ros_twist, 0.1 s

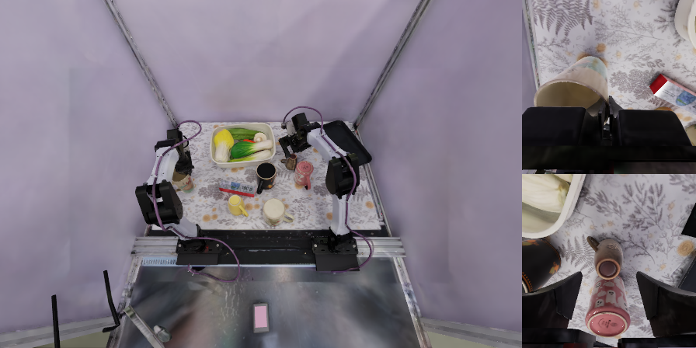R 450 -144 115, 37 22 -90, 51 -86 0, 87. L 312 372 142, 28 11 -95, 26 -97 -4, 6. Camera -181 11 972, 51 1 -86, 1 -100 -1

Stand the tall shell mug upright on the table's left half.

right_twist: {linear: {x: -0.001, y: -0.004, z: -0.096}, angular: {x: 0.00, y: 0.00, z: 0.00}}
right_gripper: {position: 0.087}
left_twist: {linear: {x: -0.014, y: -0.001, z: -0.057}, angular: {x: -0.01, y: 0.04, z: 0.02}}
left_gripper: {position: 0.000}
